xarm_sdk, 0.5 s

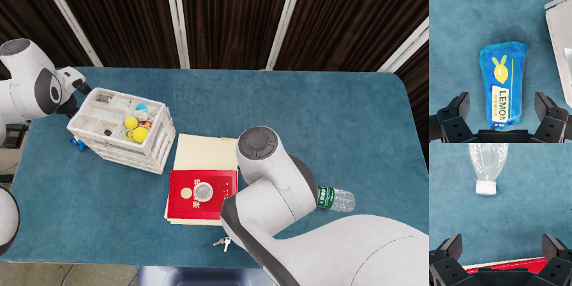R 389 -166 114, -4 -19 -98, -99 15 1, 85. L 614 414 63, -12 -1 -99, -61 -79 8, 70. Camera 243 -28 859, 35 0 -94, -1 -100 0
right.set_servo_cartesian([388.7, -166.2, 113.9, 179.3, -11.4, -98.6])
right.set_gripper_position(850)
left.set_servo_cartesian([613.7, 414.0, 63.4, 175.6, 5.0, -38.1])
left.set_gripper_position(701)

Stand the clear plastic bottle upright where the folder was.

right.set_servo_cartesian([389.2, -287.6, 113.8, 179.7, -19.1, -103.2])
left.set_servo_cartesian([613.8, 413.8, 63.4, 175.5, 5.0, -38.0])
left.set_gripper_position(700)
